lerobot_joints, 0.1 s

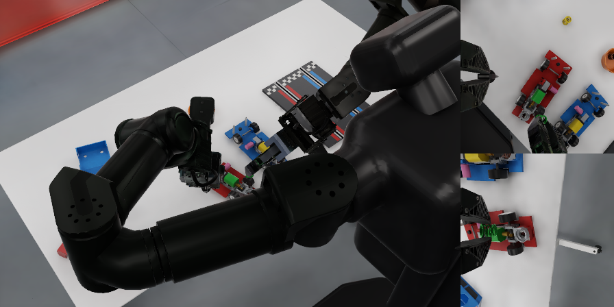R joints -89 -29 128 -122 50 18 43, 361 51 74, 37 41 -84, -26 91 33, 19. L joints -102 73 -109 -133 116 55 36, 335 199 161, 26 -21 -94, -64 -77 0, 7. Camera -280 566 1170, 51 -36 -78, -59 -81 -1
{"right_j1.pos": -89.0, "right_j2.pos": -29.3, "right_j3.pos": 128.3, "right_j4.pos": -121.9, "right_j5.pos": 49.6, "right_j6.pos": 18.2, "right_j7.pos": 42.5, "right_grip.pos": 19, "left_j1.pos": -102.2, "left_j2.pos": 73.5, "left_j3.pos": -109.2, "left_j4.pos": -133.0, "left_j5.pos": 116.1, "left_j6.pos": 54.6, "left_j7.pos": 35.6, "left_grip.pos": 7}

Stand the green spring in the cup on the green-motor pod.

{"right_j1.pos": -90.1, "right_j2.pos": -26.1, "right_j3.pos": 129.2, "right_j4.pos": -121.7, "right_j5.pos": 54.4, "right_j6.pos": 13.4, "right_j7.pos": 45.3, "right_grip.pos": 6, "left_j1.pos": -102.2, "left_j2.pos": 73.5, "left_j3.pos": -109.2, "left_j4.pos": -133.0, "left_j5.pos": 116.1, "left_j6.pos": 54.6, "left_j7.pos": 35.6, "left_grip.pos": 0}
